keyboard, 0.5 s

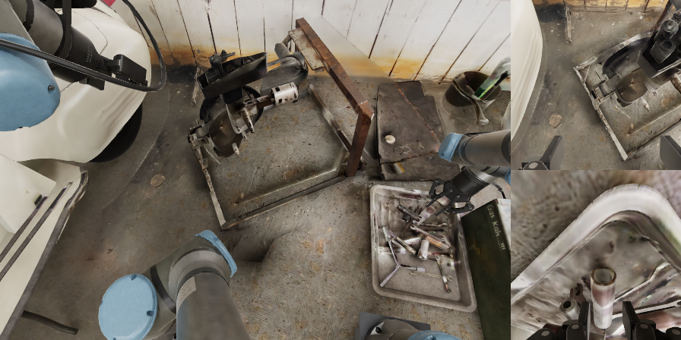R 565 894 329, -41 87 -29, 58 0 -81, 34. L -279 342 393, 9 89 45, 99 -2 -14, 88. Camera 944, -6 87 49, 100 7 0

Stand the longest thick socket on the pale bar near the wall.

R> f6 s1 l1
